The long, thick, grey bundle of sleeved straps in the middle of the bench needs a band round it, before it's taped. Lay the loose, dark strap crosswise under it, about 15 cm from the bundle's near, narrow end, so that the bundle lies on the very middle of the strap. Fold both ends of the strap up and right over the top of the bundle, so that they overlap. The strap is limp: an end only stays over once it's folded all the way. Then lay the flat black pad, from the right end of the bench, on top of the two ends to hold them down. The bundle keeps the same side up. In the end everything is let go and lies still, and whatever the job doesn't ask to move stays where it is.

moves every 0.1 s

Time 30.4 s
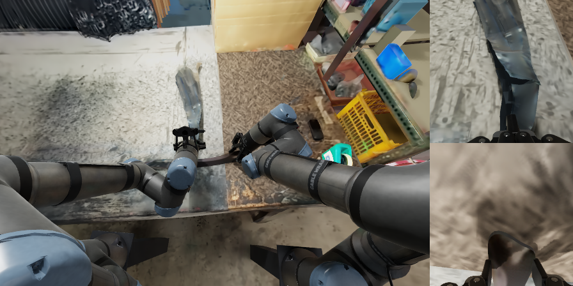C563 R517686328451587488524500403046 L473669342497571571600500504000

hold
hold
R501499497 L501498494500500500540
R502499495 L502495489500500500540
R503499493 L503492484500499500540
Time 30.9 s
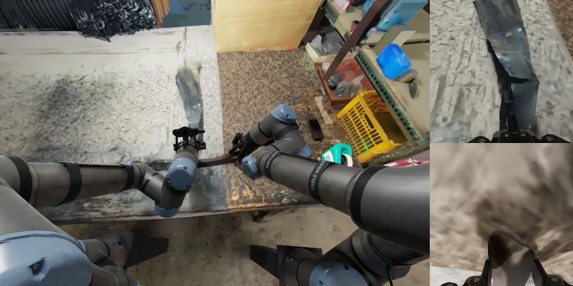C563 R517686327451587488524500403046 L473669341497571571600500504005

R504499491 L504490480500499500540
R504500490 L504488479500499500540
R503500492 L503490482500499500540
R503500492 L504493481500499500540
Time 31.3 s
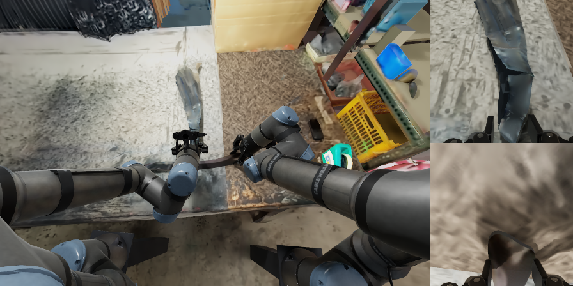C563 R518686325451587488524500403046 L474667337497571571600500505043

R503500492 L505497481500499500540
R503500492 L507499479500499500540
R503500492 L507501479500499500528
R503500492 L507501480500499500513
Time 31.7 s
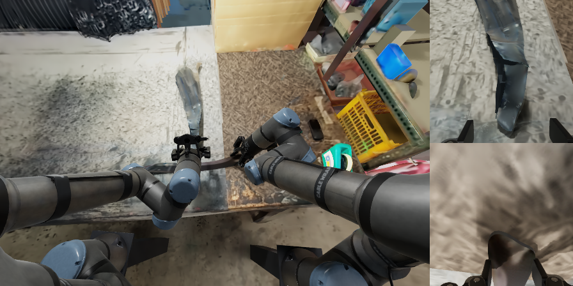C563 R519686323451587488524500403046 L475666333496571571600500506082

R503500493 L507501481500498500507
R503500494 L506501484
R502500494 L505501485
R502500495 L505501486
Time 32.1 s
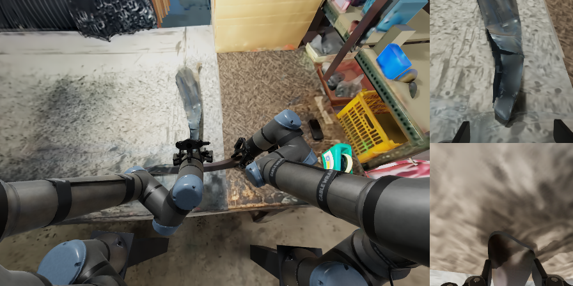C563 R519686322451587488524500403046 L477667329495571571600500507087

R502500495 L504501487
R502500495 L504501488
R502500496 L504501489
R502500496 L503501490500499500500
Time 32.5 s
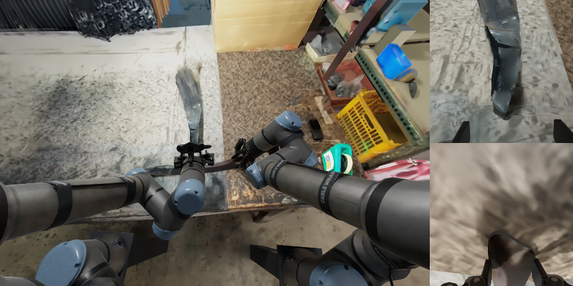C563 R520686321451587488524500403046 L478667326495571571600500508087

R501499497 L503501491
R501499497 L503501491
R501499497 L503500492
R501500497 L502500493
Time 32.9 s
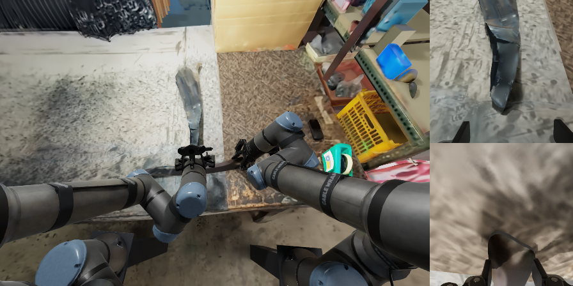C563 R520686320451587488524500403046 L479668324494571570600500508087

R501500498 L502500494
R501500498 L501500494
L501500494
R501500498 L501500495
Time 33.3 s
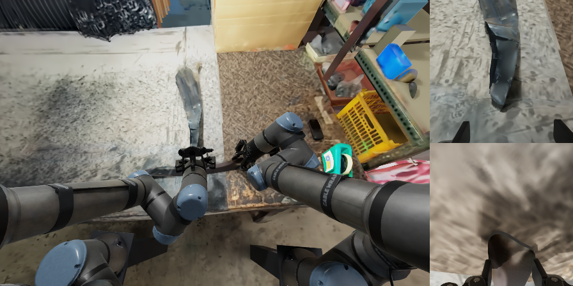C563 R520686319451587488524500403046 L479668323494571570600500508087

L501500495500499500500
L501500495
R501500498 L502500495
L502500495
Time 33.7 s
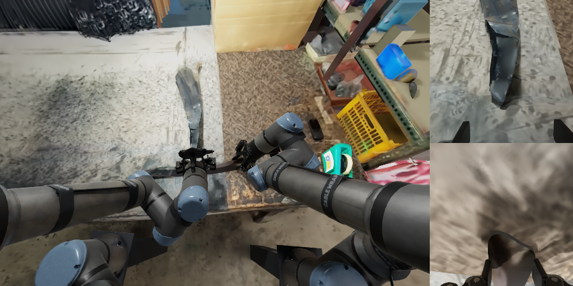C563 R521686319451587488524500403046 L479668322494571570600500509087

L502499495
R500500499 L502499496
R500500499 L502499496
L502499497
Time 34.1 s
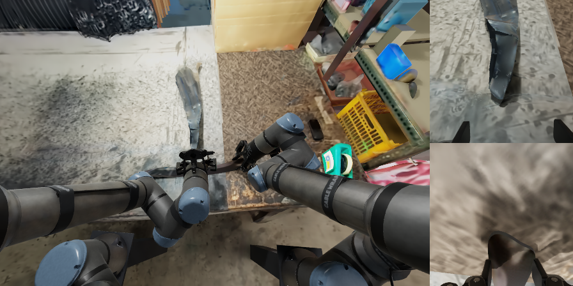C563 R521686319451587488524500403046 L480668321494571570600500509087

L501499497
L501499498
hold
hold
hold
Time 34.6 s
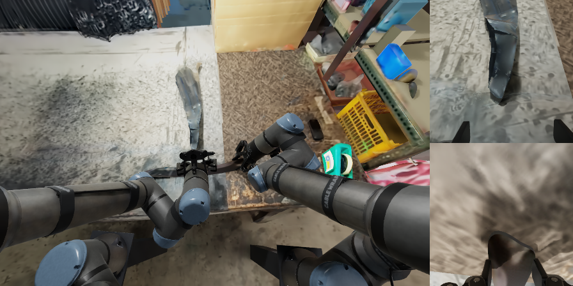C563 R521686318451587488524500403046 L480668320494571570600500509087

L499499505501501502487
L497500512502502503487
L496501517503503504487
L495502522503503505490
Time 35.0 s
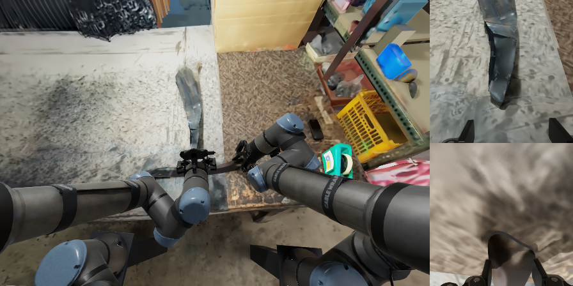C563 R521686318451587488524500403046 L480668322493570571600501508076

L495502524504504505495
L495502525504504506500
L495502526504504506500
L495502522503504505500
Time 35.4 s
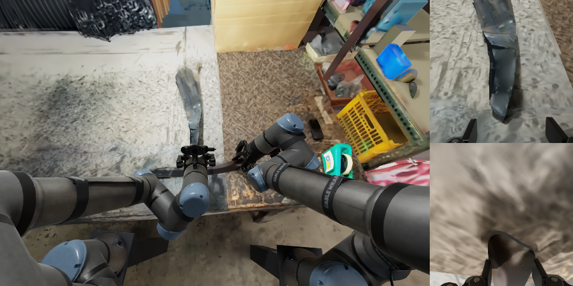C563 R521686318451587488524500403046 L479668328493567574600506505074

L495503521503503504500
L495505521503503504500
L496506522503503504500
L496507524503503504500
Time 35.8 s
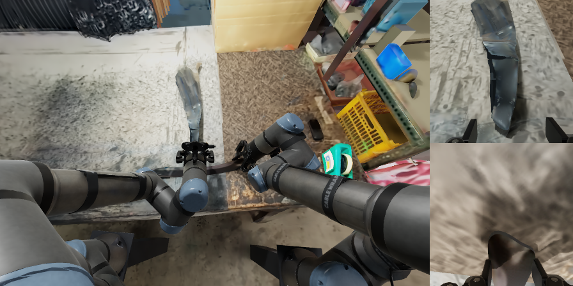C563 R521686318451587488524500403046 L478669333492565576600509502074

L496507524503503504500
L496507524503503504500
L496507524502503504500
L496506521502503503500
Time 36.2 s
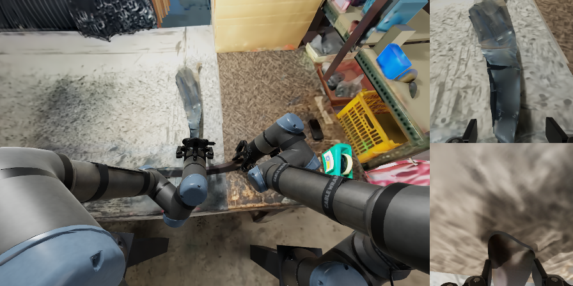C563 R521686318451587488524500403046 L477671339492563578599512500074

L497507519501502502500
L497508517
L498509515
L498509514
